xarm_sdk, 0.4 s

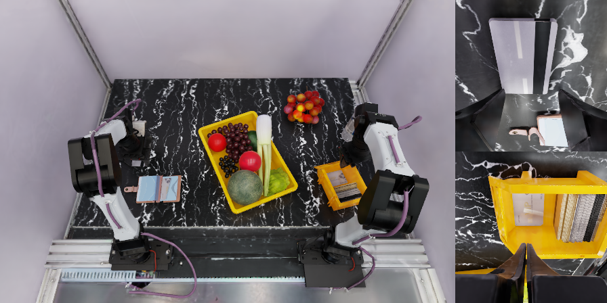R 265 -372 122, 6 -24 -97, -97 -25 0, 0. L 332 369 16, 16 0 -99, -4 -100 0, 64. Camera -172 14 963, 50 1 -86, 0 -100 -1
right.set_servo_cartesian([264.8, -371.7, 122.0, 180.0, -14.1, -75.8])
right.set_gripper_position(0)
left.set_servo_cartesian([332.3, 369.3, 16.2, -179.9, -9.3, -2.2])
left.set_gripper_position(619)

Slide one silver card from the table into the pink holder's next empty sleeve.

right.set_servo_cartesian([264.6, -371.9, 122.0, 180.0, -14.1, -75.8])
left.set_servo_cartesian([337.6, 373.1, 16.0, -180.0, -9.6, -2.4])
left.set_gripper_position(628)
